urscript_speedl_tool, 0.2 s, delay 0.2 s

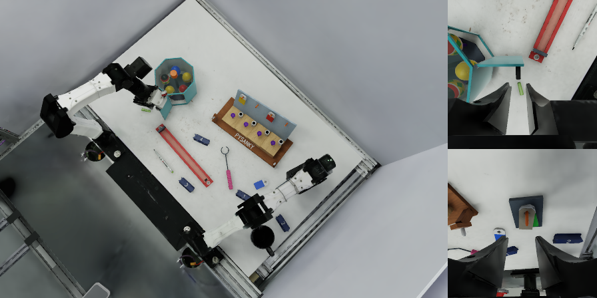R 277 1402 174, 1 100 3, 46 2 -89, 42. L -288 1338 487, 49 83 -26, -43 -3 -90, 25. Camera 1487, 0 98 22, 100 0 0

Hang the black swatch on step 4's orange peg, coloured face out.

speedl(in_tool([0.002, -0.002, -0.002, 0.00, 0.00, 0.00]), a=5) # right
rq_move(135) # right
speedl(in_tool([0.000, 0.000, 0.000, 0.00, 0.00, 0.00]), a=5) # left
rq_move(181) # left
